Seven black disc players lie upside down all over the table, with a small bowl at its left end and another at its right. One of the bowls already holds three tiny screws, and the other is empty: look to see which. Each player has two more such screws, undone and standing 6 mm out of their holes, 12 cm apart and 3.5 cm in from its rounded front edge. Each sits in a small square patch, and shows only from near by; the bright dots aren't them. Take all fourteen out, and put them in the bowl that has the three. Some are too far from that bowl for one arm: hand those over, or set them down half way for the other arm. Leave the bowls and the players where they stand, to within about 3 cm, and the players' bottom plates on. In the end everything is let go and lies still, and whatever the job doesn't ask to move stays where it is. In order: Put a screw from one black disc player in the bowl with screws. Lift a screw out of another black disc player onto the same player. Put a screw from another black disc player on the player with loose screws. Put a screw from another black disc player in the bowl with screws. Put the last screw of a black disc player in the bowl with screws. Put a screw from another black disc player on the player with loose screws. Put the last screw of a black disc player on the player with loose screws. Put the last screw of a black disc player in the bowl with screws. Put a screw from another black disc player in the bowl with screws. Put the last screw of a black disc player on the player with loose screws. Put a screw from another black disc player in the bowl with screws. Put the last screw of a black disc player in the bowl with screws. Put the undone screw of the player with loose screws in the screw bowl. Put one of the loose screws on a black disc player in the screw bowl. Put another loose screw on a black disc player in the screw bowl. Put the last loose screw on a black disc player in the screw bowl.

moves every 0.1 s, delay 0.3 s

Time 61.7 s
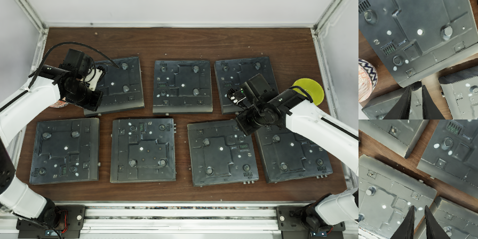C569 R551699320482597519582504557017 L432699339506598519594501466017

R500516495500498497500 L492509509502493499500
R500516495500498497500 L491511506501493499500
R500513496500498496500 L492509505501494500500
R500511497500498496500 L492508503501495500500
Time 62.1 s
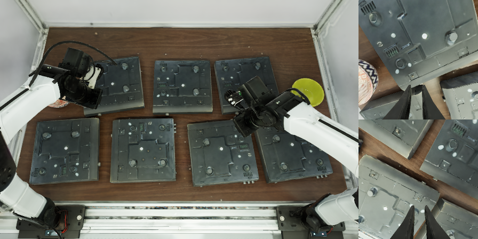C569 R550700320481596520581504558017 L431700341506598520595500469017

R501509496500498497500 L492508501500496500500
R501508497500498497500 L493508500499496500500
R502508497500499497500 L492509499499496500500
R502508496500499496500 L492509499499496500500
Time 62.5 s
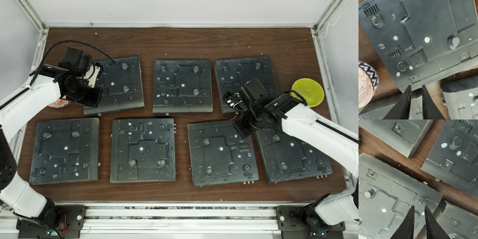C569 R549702320481596520581504559017 L431701343507597522596500471017

R502507496500499497500 L493508498499496501500
R502505497500499497500 L495505498
R502502499 L499502499
hold
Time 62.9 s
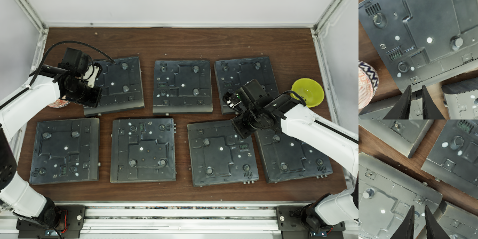C569 R549703319482596520581503559017 L430702343506597522596500473017

hold
hold
hold
R499504500 L500505499
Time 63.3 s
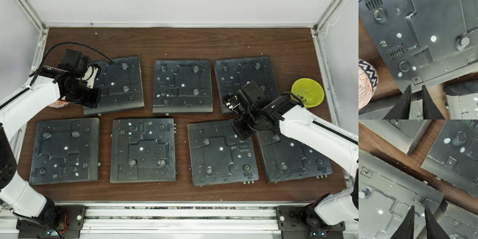C569 R550703319484597520581501559017 L429703343506598521597500475017

R499508500 L500508498
R499511500 L499510498
R500509500 L500508500
R499508500 L501507502
R499507501 L501507502
R499508501 L501509502
